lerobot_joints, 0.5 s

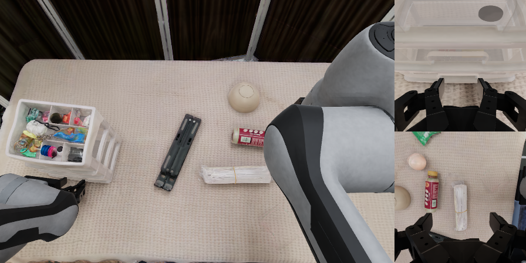R joints 0 -40 0 -153 0 113 46, 333 -250 307, 0 0 -100, -100 2 0, 85. L joints -17 -2 39 -168 -138 156 121, 310 351 44, 58 -8 -81, -14 -99 0, 50. Camera 156 -45 839, 37 1 -93, -1 -100 -1
{"right_j1.pos": 0.5, "right_j2.pos": -40.3, "right_j3.pos": -0.4, "right_j4.pos": -152.8, "right_j5.pos": -0.1, "right_j6.pos": 112.6, "right_j7.pos": 45.9, "right_grip.pos": 100, "left_j1.pos": -16.7, "left_j2.pos": -1.6, "left_j3.pos": 38.7, "left_j4.pos": -167.8, "left_j5.pos": -138.2, "left_j6.pos": 155.6, "left_j7.pos": 121.2, "left_grip.pos": 59}

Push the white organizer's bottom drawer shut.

{"right_j1.pos": 0.5, "right_j2.pos": -40.3, "right_j3.pos": -0.4, "right_j4.pos": -152.8, "right_j5.pos": -0.1, "right_j6.pos": 112.6, "right_j7.pos": 45.9, "right_grip.pos": 100, "left_j1.pos": -14.1, "left_j2.pos": -10.5, "left_j3.pos": 39.6, "left_j4.pos": -170.7, "left_j5.pos": -134.2, "left_j6.pos": 165.8, "left_j7.pos": 121.6, "left_grip.pos": 59}
